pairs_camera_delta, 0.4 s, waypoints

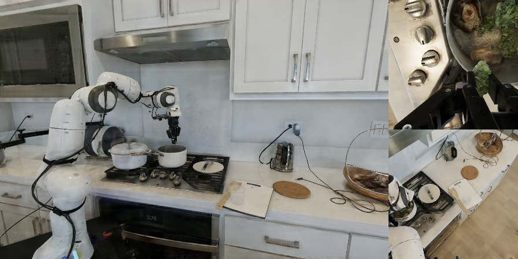R -127 78 1204, 2 98 19, 45 -17 88, 17. Camera 515, -1 -98 -18

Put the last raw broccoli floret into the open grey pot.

position x=-24 y=+27 z=+58 rotation rx=-0.9 ry=-1.6 rz=+0.5 grip=-16
